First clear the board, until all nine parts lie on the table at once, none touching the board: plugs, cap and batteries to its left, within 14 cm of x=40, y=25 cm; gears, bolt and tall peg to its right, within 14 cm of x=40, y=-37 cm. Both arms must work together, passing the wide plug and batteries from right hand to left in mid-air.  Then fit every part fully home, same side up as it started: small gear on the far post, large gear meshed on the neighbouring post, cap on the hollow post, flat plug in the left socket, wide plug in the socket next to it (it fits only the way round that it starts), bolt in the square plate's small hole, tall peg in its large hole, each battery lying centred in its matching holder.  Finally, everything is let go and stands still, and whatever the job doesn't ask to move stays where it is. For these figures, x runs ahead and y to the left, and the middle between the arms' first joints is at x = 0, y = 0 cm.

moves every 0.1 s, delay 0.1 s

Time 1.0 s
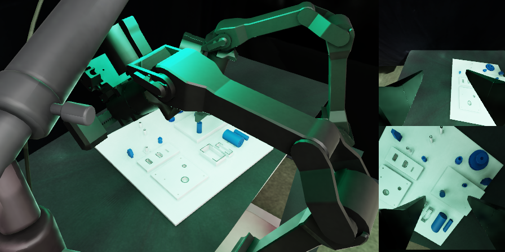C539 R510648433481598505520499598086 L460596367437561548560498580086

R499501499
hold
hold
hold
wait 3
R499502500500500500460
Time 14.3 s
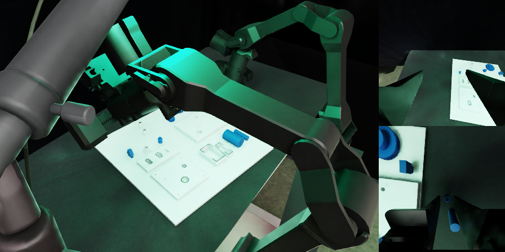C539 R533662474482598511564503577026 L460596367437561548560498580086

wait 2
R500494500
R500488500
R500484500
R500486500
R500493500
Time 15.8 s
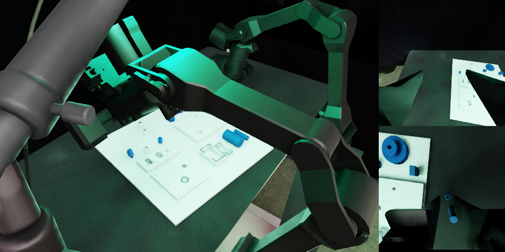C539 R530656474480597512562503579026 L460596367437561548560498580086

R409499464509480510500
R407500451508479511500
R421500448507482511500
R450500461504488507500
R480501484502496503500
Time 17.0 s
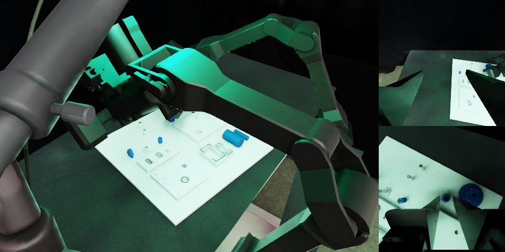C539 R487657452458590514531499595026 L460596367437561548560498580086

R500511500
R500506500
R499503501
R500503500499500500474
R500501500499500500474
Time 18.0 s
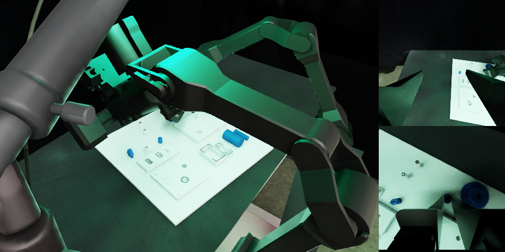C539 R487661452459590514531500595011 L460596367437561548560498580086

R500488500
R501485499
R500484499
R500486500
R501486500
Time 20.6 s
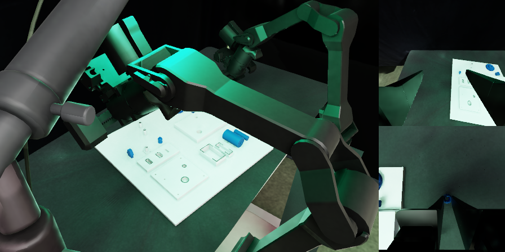C539 R534659493471590532574500567011 L460596367437561548560498580086

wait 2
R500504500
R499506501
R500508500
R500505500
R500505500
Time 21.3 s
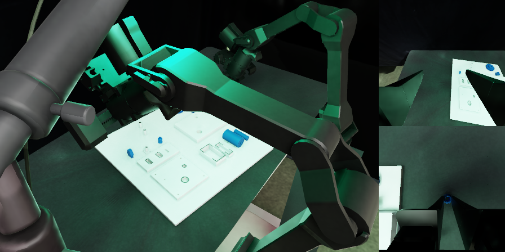C539 R534661493471590532574500567011 L460596367437561548560498580086

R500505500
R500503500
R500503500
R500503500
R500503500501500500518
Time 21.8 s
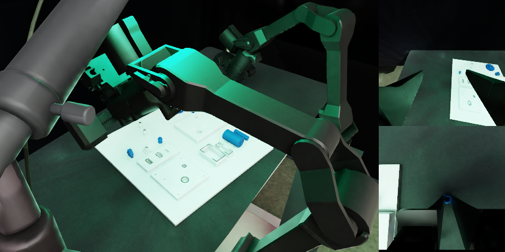C539 R534663493471590533574500567011 L460596367437561548560498580086

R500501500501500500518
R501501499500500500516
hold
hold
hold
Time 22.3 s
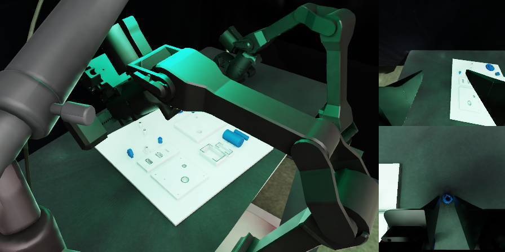C539 R534663493471590533574499567028 L460596367437561548560498580086

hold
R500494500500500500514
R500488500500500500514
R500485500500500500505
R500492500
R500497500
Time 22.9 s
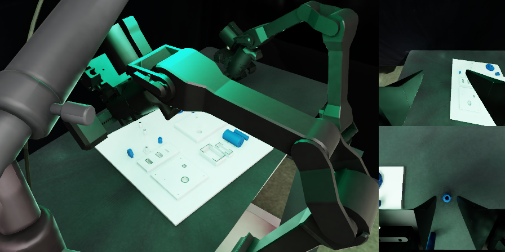C539 R534659493471590533574499567042 L460596367437561548560498580086

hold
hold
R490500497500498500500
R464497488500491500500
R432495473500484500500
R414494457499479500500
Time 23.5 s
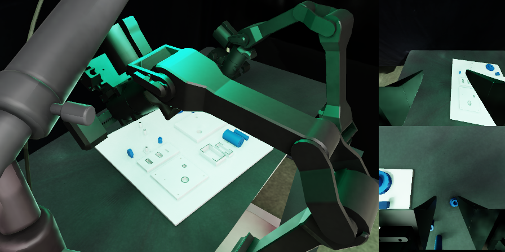C539 R525658490468590531568499573042 L460596367437561548560498580086

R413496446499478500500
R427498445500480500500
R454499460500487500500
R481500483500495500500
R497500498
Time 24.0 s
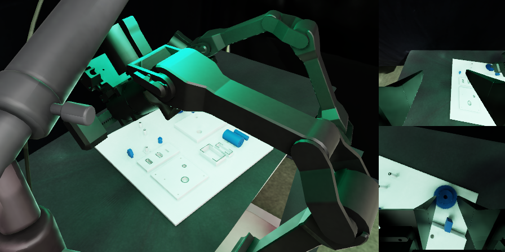C539 R491657467461590519543500590042 L460596367437561548560498580086

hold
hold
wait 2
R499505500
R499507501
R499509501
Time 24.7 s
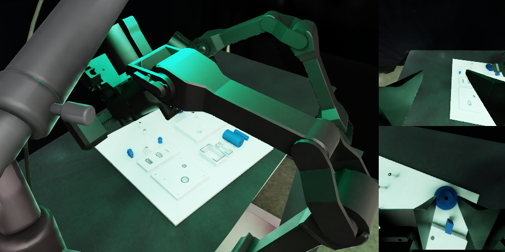C539 R491659468461590519543500590042 L460596367437561548560497580086

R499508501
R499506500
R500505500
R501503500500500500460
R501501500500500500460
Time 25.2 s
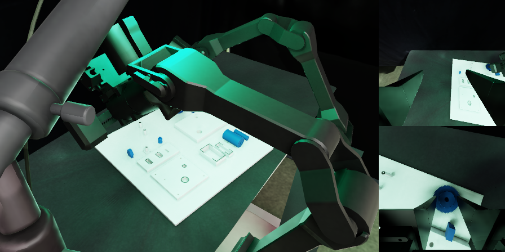C539 R491661468461590519543500590036 L460596367437561548560497580086

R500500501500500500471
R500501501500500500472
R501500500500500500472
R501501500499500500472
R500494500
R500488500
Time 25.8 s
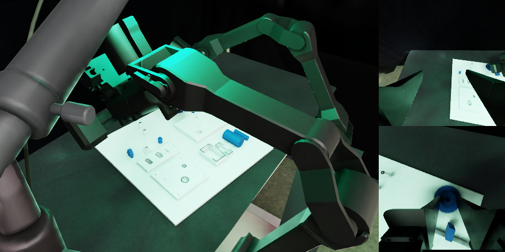C539 R491661468461590519543500590028 L460596367437561548560497580086

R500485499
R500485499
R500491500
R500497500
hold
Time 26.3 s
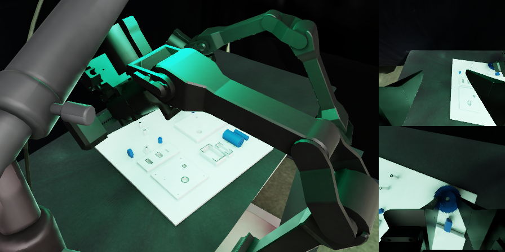C539 R491656468461590519543500590028 L460596367437561548560497580086

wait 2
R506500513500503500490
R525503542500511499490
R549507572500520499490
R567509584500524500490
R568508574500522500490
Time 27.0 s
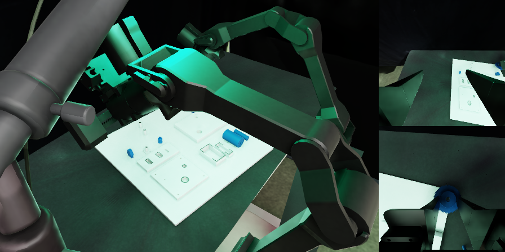C539 R504658487466591525559500581028 L460596367437561548560497580086

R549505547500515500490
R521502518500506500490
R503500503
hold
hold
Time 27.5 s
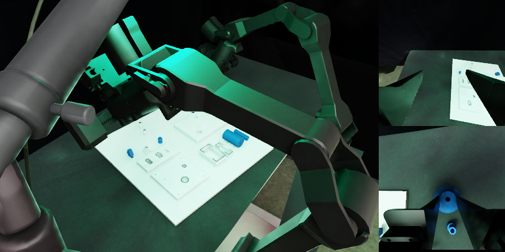C539 R520660503471590531572500569028 L460596367437561548560497580086

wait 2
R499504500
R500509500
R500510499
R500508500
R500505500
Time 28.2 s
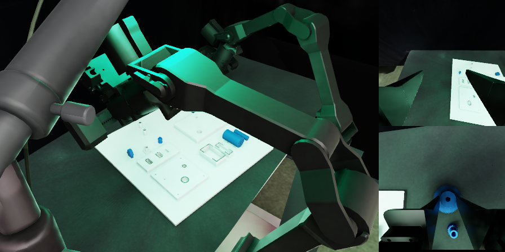C539 R520662503471590531572500569028 L460596367437561548560497580086

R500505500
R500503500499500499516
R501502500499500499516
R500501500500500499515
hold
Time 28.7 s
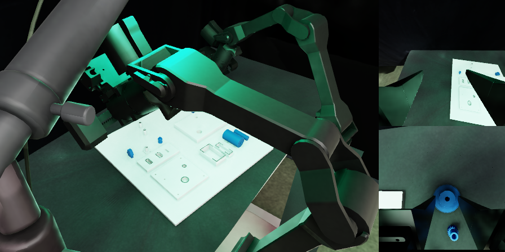C539 R520663503471591531572500569044 L460596367437561548560497580086

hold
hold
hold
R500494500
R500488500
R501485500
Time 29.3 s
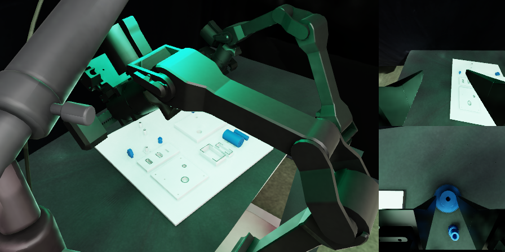C539 R519662503471591531572500569042 L460596367437561548560497580086

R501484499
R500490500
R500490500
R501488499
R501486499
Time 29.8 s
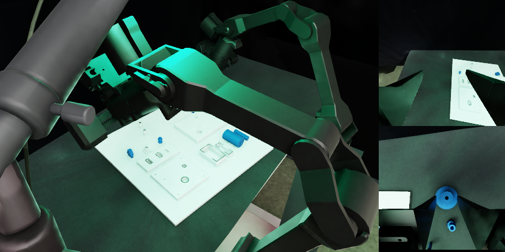C539 R519656503471591531572500569042 L460596367437561548560497580086

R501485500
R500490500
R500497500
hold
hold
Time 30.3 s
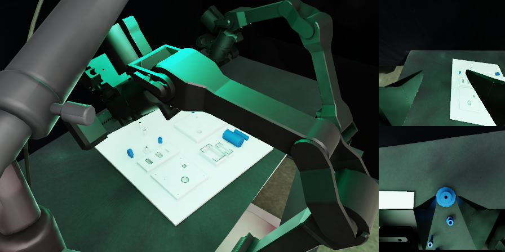C539 R520651503471591531572499569042 L460596367437561548560497580086

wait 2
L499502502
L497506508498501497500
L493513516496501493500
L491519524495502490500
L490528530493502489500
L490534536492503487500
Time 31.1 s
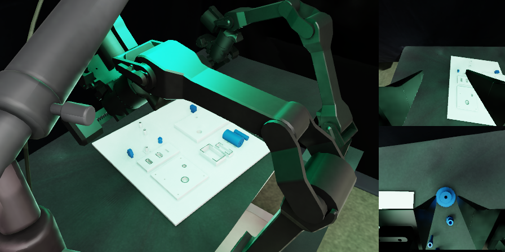C539 R520651503471591531572499569042 L457602374445570546561496579086

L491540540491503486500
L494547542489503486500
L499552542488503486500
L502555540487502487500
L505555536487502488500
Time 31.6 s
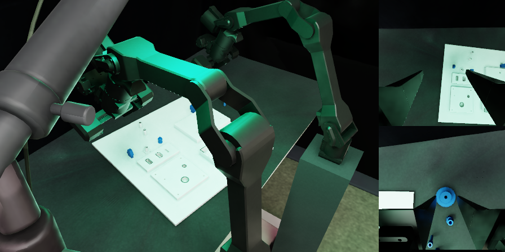C539 R520651503471591531572499569042 L455625394466588533564495577086

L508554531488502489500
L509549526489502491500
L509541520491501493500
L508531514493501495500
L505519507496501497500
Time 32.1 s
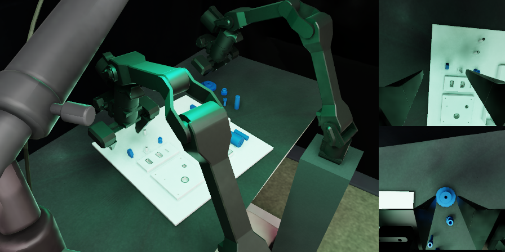C539 R520651503471591531572499569042 L459649407482597516566500575086

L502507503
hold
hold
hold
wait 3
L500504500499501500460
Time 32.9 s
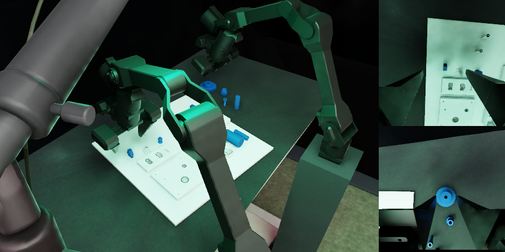C539 R520651503471591531572499569042 L460652408484598514566500575086

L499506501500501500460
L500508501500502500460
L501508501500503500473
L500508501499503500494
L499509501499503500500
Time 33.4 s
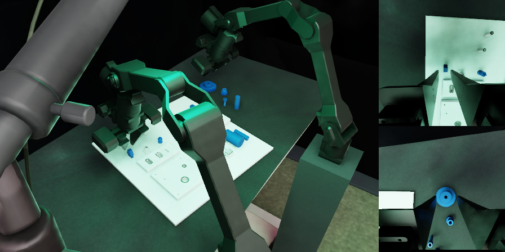C539 R520651503471591531572499569042 L460655409484598514568501573023

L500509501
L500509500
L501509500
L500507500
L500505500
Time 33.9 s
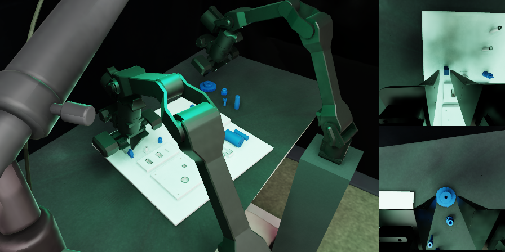C539 R520651503471591531572499569042 L460660409484598514570501571021

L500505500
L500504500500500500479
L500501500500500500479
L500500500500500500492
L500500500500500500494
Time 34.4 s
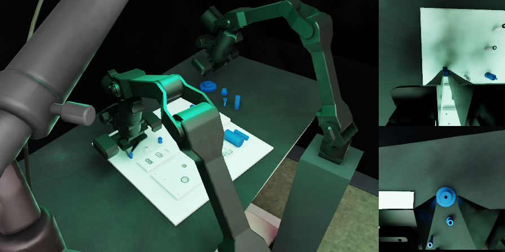C539 R520651503471591531572499569042 L460661409484598514570501571007

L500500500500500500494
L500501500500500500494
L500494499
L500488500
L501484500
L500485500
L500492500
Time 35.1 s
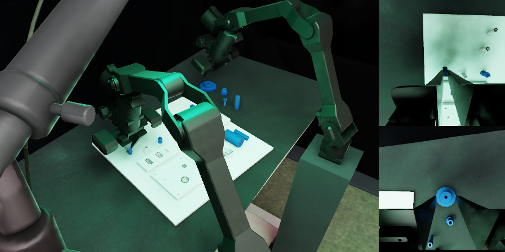C539 R520651503471591531572499569042 L460657409484598514570501571007

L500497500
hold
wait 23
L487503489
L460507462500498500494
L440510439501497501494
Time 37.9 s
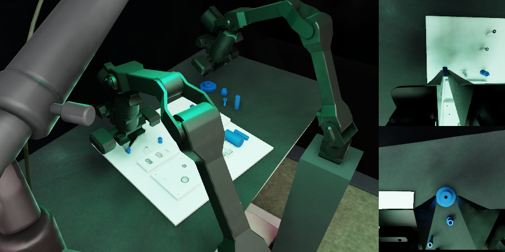C539 R520651503471591531572499569042 L456656406484598514570501572007

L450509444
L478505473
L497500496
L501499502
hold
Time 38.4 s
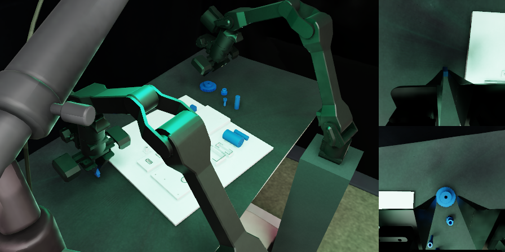C539 R520651503471591531572499569042 L441659389483598515569501573007

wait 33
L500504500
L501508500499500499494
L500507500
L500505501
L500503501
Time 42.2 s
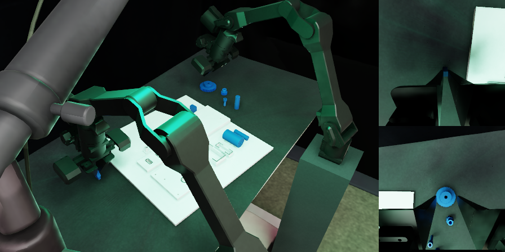C539 R520651503471591531572499569042 L441661389484598514568500573007

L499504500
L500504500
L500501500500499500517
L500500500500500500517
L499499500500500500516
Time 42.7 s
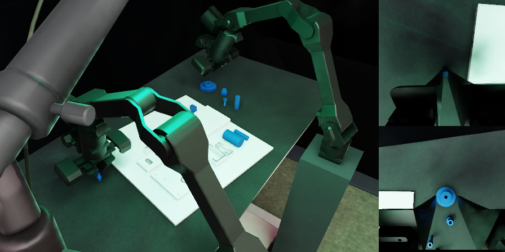C539 R520651503471591531572499569042 L441663389484598514568500573016

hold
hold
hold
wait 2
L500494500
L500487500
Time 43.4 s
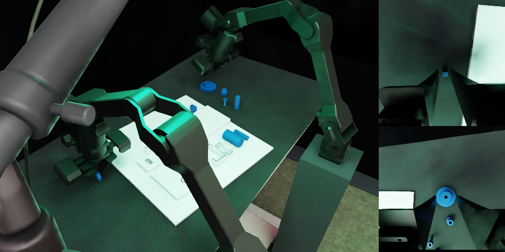C539 R520651503471591531572499569042 L441662389485598514568500573023

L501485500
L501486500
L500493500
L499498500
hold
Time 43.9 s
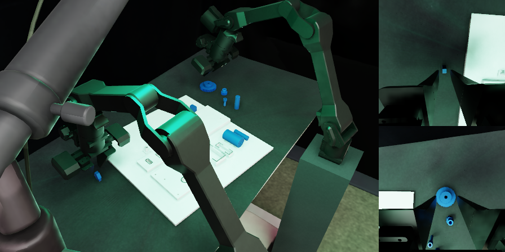C539 R520651503471591531572499569042 L441657389484598514568500573023

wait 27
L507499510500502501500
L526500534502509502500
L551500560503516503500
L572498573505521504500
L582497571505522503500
